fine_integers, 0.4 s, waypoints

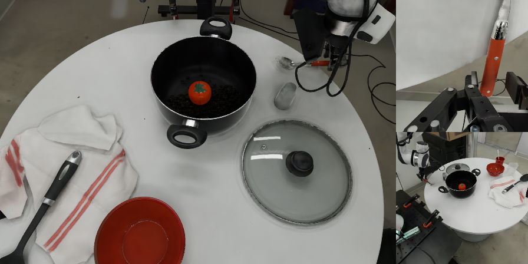R 409 337 15, -15 27 -95, -99 -5 14, 40. Camera 912 -44 560, -46 1 -89, 2 100 0
40927,33652,1480,-21689,20955,4565,3983

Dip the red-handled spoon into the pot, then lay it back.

41066,33784,1388,-21641,20982,4538,3998
